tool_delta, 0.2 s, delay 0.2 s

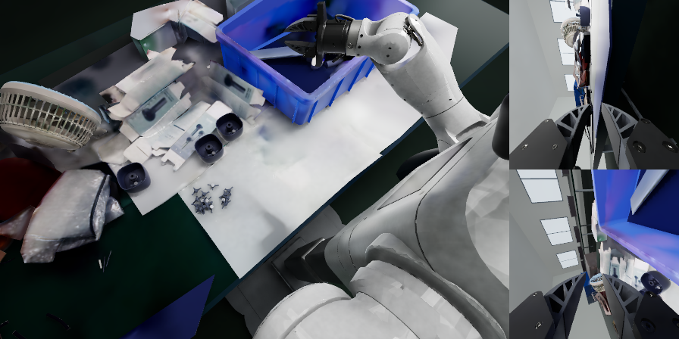R 89 440 572, -88 27 39, 17 95 -27, 27. L -204 729 -227, -87 9 48, 8 100 -4, 28. Camera 746, 0 92 39, 100 0 0

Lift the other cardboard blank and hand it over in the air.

R500500500500500500501 L501510505506500500499
